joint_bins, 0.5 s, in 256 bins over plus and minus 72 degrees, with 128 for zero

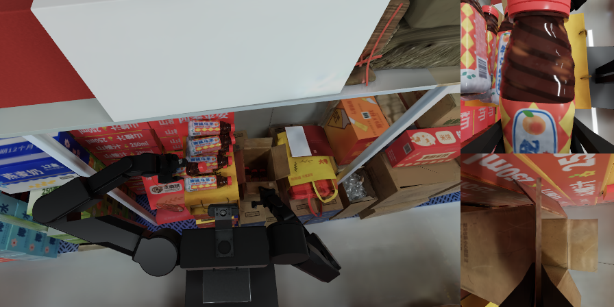R joints 11 32 23 -103 53 14 3, 350 -185 383, 80 41 -44, 47 1 88, 3. L joints 115 -67 -99 126 96 -27 -60, 297 168 777, 20 -50 -84, -98 -6 -20, 56. Camera -108 -29 1699, 46 0 -89, -4 -100 -2

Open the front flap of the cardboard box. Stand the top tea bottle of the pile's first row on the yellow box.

128 128 128 128 128 128 128 0 128 128 128 128 128 128 128 37
